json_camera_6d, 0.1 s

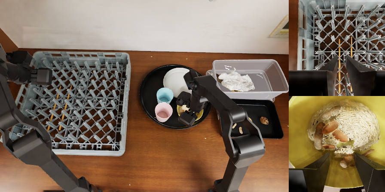R 233 88 825, 12 54 84, 63 -69 35, 41. L -434 -67 712, 0 7 100, 100 3 -1, 13. Camera 805, -1 -44 -90
{"right": {"position": [0.233, 0.088, 0.825], "rotation": [-0.766, -0.485, 0.421, 0.631, -0.691, 0.352], "gripper": 0.041}, "left": {"position": [-0.434, -0.067, 0.712], "rotation": [0.032, -0.997, 0.066, 0.999, 0.032, -0.007], "gripper": 0.013}}

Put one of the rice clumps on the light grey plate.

{"right": {"position": [0.232, 0.088, 0.826], "rotation": [-0.763, -0.486, 0.426, 0.633, -0.693, 0.344], "gripper": 0.041}, "left": {"position": [-0.434, -0.067, 0.712], "rotation": [0.033, -0.997, 0.068, 0.999, 0.032, -0.007], "gripper": 0.013}}
